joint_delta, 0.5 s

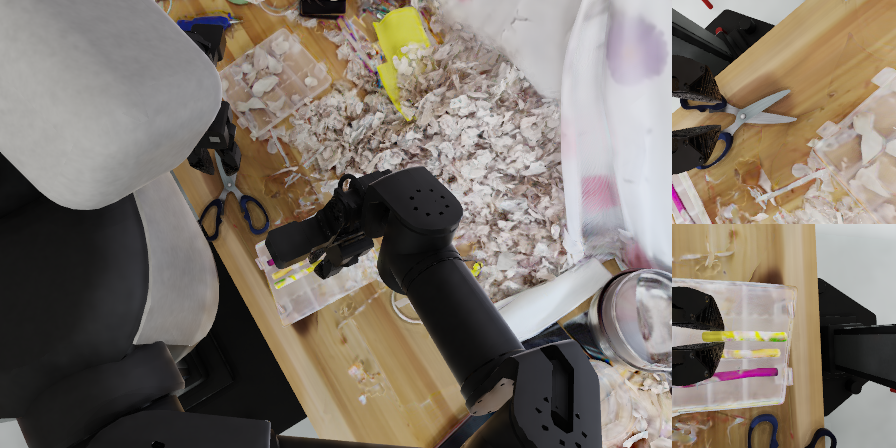R joints -73 -36 111 -110 12 -10 69, 206 -65 44, -34 2 -94, 5 100 0, 10. L joints 115 117 61 -156 158 -62 55, 145 151 77, -8 -13 -99, 82 -57 0, 21. Camera 151 -223 943, 13 22 -97, 86 -51 0

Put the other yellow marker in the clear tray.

R517515511536517487480490 L500500500500500500500501
